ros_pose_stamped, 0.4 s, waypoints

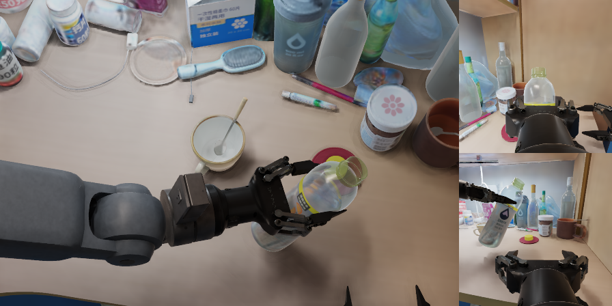R 324 -197 62, 96 17 -21, 17 -98 0, 103. L 425 -96 174, 40 -89 -23, -91 -41 -1, 67. Camera 122 4 941, 40 7 -91, 16 -99 0
right_pose: {position: {x: 0.3245, y: -0.1971, z: 0.0625}, orientation: {x: -0.774, y: -0.068, z: -0.627, w: 0.056}}
right_gripper: {position: 0.1026}
left_pose: {position: {x: 0.4249, y: -0.0957, z: 0.1739}, orientation: {x: 0.658, y: -0.430, z: 0.521, w: 0.334}}
left_gripper: {position: 0.0674}

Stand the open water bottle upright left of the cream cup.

right_pose: {position: {x: 0.3245, y: -0.1970, z: 0.0625}, orientation: {x: -0.774, y: -0.068, z: -0.627, w: 0.056}}
right_gripper: {position: 0.1032}
left_pose: {position: {x: 0.4156, y: -0.0532, z: 0.1824}, orientation: {x: 0.613, y: -0.376, z: 0.593, w: 0.362}}
left_gripper: {position: 0.0270}
